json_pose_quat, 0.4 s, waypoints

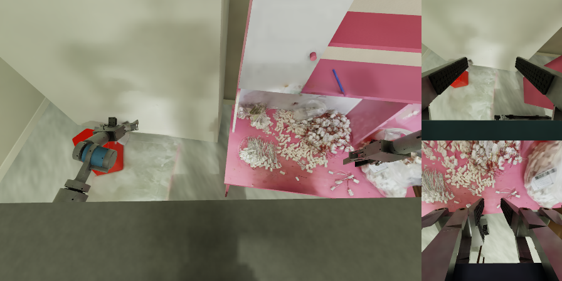R 341 -550 233, 16 -4 -99, -24 -97 0, 36. L 566 397 212, 73 2 -69, 2 -100 0, 92. Base. Camera 59 1 992, 46 1 -89, -1 -100 -2
{"right": {"position": [0.341, -0.550, 0.233], "rotation": [0.011, 0.989, -0.119, 0.083], "gripper": 0.036}, "left": {"position": [0.566, 0.397, 0.212], "rotation": [0.005, -0.918, -0.007, -0.397], "gripper": 0.092}, "base": [0.000, 0.000, 0.000]}

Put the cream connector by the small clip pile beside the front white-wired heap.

{"right": {"position": [0.341, -0.549, 0.176], "rotation": [0.011, 0.989, -0.119, 0.084]}, "left": {"position": [0.566, 0.397, 0.156], "rotation": [0.006, -0.918, -0.008, -0.397]}}
